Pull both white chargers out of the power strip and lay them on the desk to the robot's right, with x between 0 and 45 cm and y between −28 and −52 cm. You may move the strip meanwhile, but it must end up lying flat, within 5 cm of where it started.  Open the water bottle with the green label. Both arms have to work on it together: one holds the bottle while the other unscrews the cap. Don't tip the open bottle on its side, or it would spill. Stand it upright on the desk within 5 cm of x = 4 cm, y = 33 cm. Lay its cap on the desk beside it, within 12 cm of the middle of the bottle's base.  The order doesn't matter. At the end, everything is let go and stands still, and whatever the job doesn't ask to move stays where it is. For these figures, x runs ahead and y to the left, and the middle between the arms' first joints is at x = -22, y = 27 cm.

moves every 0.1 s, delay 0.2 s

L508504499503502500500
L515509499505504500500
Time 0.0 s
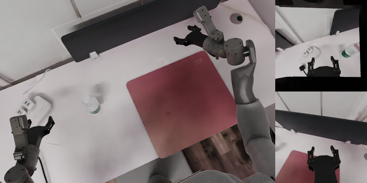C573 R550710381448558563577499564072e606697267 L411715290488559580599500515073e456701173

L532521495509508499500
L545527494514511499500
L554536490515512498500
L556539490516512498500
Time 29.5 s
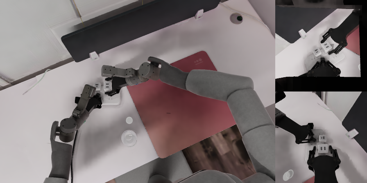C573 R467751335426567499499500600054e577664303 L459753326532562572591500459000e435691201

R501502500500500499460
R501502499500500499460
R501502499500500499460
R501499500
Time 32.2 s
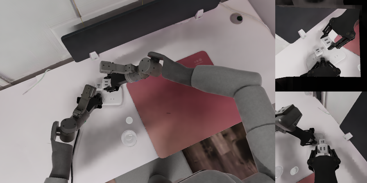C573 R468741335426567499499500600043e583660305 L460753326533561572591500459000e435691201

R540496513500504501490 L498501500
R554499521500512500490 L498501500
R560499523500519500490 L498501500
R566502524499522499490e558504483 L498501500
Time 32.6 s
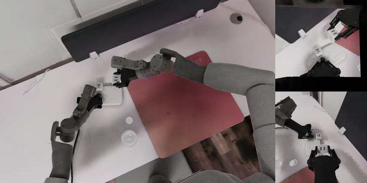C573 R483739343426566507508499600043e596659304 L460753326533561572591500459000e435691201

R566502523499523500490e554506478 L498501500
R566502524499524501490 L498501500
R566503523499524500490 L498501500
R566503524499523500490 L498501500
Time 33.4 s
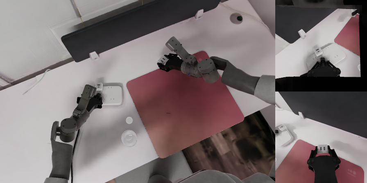C573 R535740365445567550567500575043e629656291 L460753326533561572591500459000e435691201

R569510521500518500490 L498501500
R570510521500517499490 L498501500
R570511521499517499490 L498501500
R570509522500518499490 L498501500
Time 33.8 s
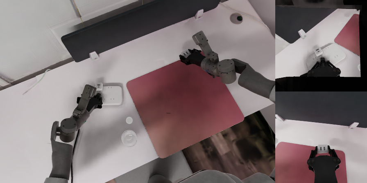C573 R562743374459567562584500555043e637654284 L460753326533561572591500459000e435691201

R570509522500517499490 L498501500
R569510521500517500490e504505492 L498501500
R569509522500517500490e502508494 L498501500
R561514517500513500490 L498501500
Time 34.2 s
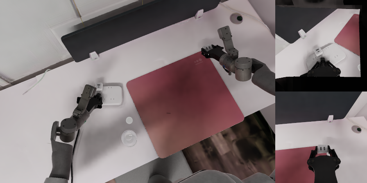C573 R591746384476567570595500532043e640653281 L460753326533561572591500459000e435691201

R553516515500509499490 L498501500
R540519511499504499490 L498501500
R531519508 L498501500
R519520504 L498501500
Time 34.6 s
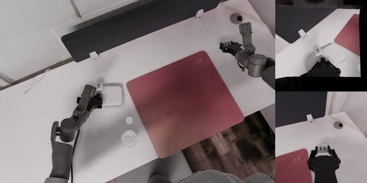C573 R615751391488567573599500516043e639657281 L460753326533561572591500459000e435691201

R511519501 L498501500
R503514499500500500518 L498501500
R501509499500500500518 L498501500
R500505499500500500515 L498501500
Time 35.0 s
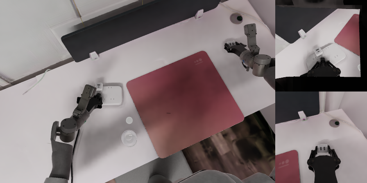C573 R622757393489567573599500515043e635661282 L460753326533561572591500459000e435691201

R499503498 L498501500
R499502498 L498501500
R499502498 L498501500
R500502498 L498501500
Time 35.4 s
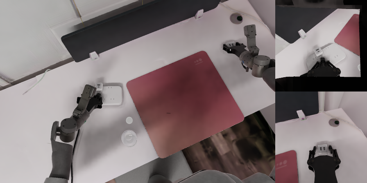C573 R622758393489567574599500515059e634662282 L460753326533561572591500459000e435691201

R500502498 L498501500
R499501499 L498501500
L498501500
L498501500
L498501500
L498501500
L498501500
L498501500
R500496499 L498501500
R500491498 L498501500
R498481495500499500500 L498501500
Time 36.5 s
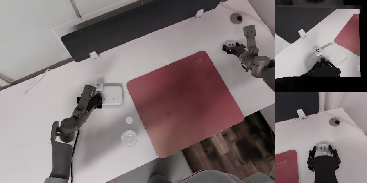C573 R622759393489567574599500515059e635662282 L460753326533561572591500459000e435691201

R494474493 L498501500
R476476489500494500500 L498501500
R458480486500489501500 L498501500
R443485483500486501500 L498501500
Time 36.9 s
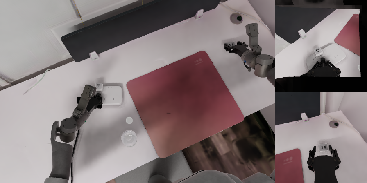C573 R620751390488567573599499517059e639656280 L460753326533561572591500459000e435691201

R438488482500485500500 L498501500
R433490480500484501500 L498501500
R434489481500485501500 L498501500
R435490481500485500500 L498501500
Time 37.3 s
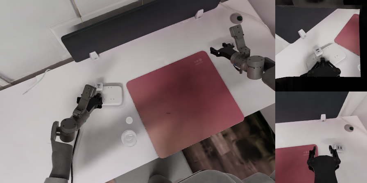C573 R597746383473567569593500537059e642652279 L460753326533561572591500459000e435691201

R432489481500484500500e494511503 L498501500
R433489481500484501500e492514504 L498501500
R433489481500485502500 L498501500
R434491480500484501500 L498501500
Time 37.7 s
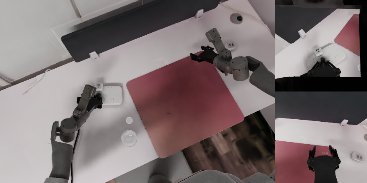C573 R570742375459567561582499557059e640654281 L460753326533561572591500459000e435691201

R432489481500484501500 L498501500
R435492479500484501500 L498500500
R436493477500483501500 L498498500
R439497475500483500500 L495495499
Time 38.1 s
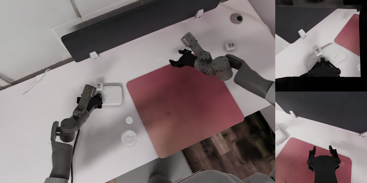C573 R543739367446567550567500574059e634659285 L460753326533561572591500459000e435691201

R440498476500483501500e474518511 L493493499
R441499475500483501500e471519511 L487492499
R441500475500484501500 L483492500501499500500
R441500475500484500500 L482494502
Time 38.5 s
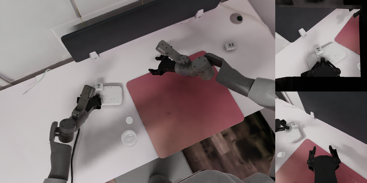C573 R518738356434567534546500589059e624665290 L458753324532563571591500459000e435690200

R441499475500484500500 L485495503
R441499476500483500496 L490495503
R441499476500483500500 L493496503
R444499478501485501500e453508508 L496496503
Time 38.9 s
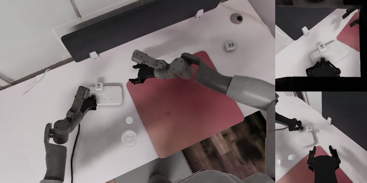C573 R494738345428567517524500597058e609669295 L453753323532563571591500459000e433689199

R447499479501485501500e452507504 L497496503
R461499484499490500500 L497496503
R475498492500494500500 L497496503
R490500498 L498496502
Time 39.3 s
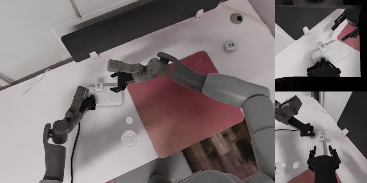C573 R473738335426567501501500600056e592672299 L452753324532562571591500459000e433689199

R497500500 L499496502
L500497502
L501498501
hold
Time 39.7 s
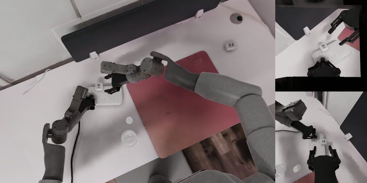C573 R468738334426567498497500600056e587671299 L452753324531562572592500460000e433689199

hold
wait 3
R497504501 L500501500
R494508502 L500502501
R488516503 L500503501
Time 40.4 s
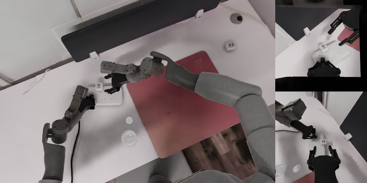C573 R468738334426567498497500600056e586672299 L452752324532562572591500460000e433689199

R484523504 L501504501
R483523503 L501503501
R486521502 L502503500
R488517500 L502502500
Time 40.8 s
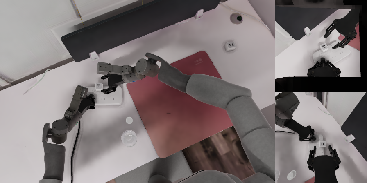C573 R463745335425567498497499600056e578673298 L451753325531562572592500460000e433689200

R490514499 L502502500
R493510499 L501502500
R496507500 L501502499
R499504500500501500460 L501501499
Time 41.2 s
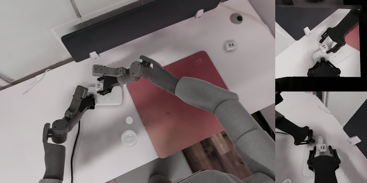C573 R458751336426567498497499600056e569674295 L452753325531562572592500460000e433689200

R500501499500500500460
R501501499500500500460
R501501499499500500466
R501501500499500500466
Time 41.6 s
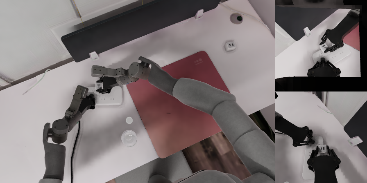C573 R457752336426567499498499600034e567674295 L452753325532562572592500460000e433689200

R501501500500500500466
R500499500
R500496500
R500491500
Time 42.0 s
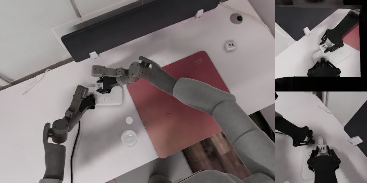C573 R457752336425567499498499600034e567674295 L452753325532562572591500460000e433689200

R499487500
R497480501
R496473501 L498502499
R495473501 L498503499
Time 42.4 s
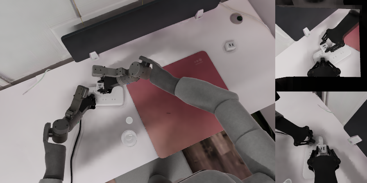C573 R459750335427568499498500600034e569674296 L453753325532561572591500459000e433689200

R494476501 L498503498
R499490502
R499495502
R499498502
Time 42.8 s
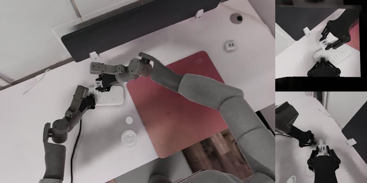C573 R458742335426567498497500600034e573672298 L452753325532562572591500460000e433689200

R499498501
R499498501
R499498501
R499498501
R499499501
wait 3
R506498502
R512498505
R529498511500502500490
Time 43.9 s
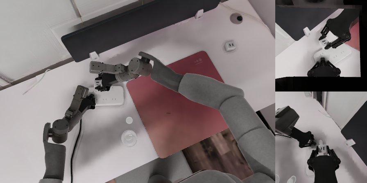C573 R458741335425567498497499600034e574672298 L452753325532562572591500460000e433689200

R541497514499504500490
R556500520499511499490
R562500522500517499490
R567502521500519499490
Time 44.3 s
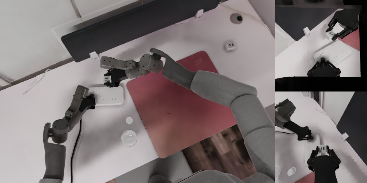C573 R470740341425566503503500600034e586672299 L452753325532562572591500460000e433689200

R568503520499520500490e557510477
R569503520499521500490e552509473 L500497499
R569504520499521500490 L500493499
R569504520499521500490 L499484498500499499514
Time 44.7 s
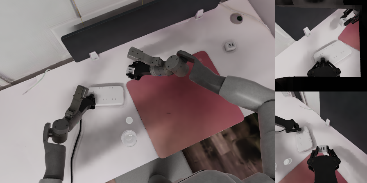C573 R497739352429567524532499595034e609673293 L452753325532562572591500460000e433689200

R570504521499521499490 L498476498501499499506
R570505518500520499490 L495476496501496500507
R570505515500519500490e532494474 L493481494500493500500
R572508509499517499490e531492474 L493487490498491500517
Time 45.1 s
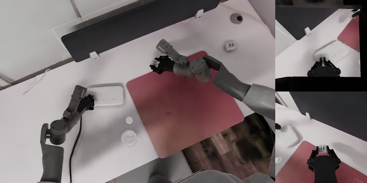C573 R525740362440567545560500580034e626672284 L450749323530563571593500462006e432688197

R573510506499517499490 L491489489498490500514
R574511504499516499490 L490490489498489500521
R573511503499516499490 L489491489498489500514
R574511504500516499490 L491491490498489500520
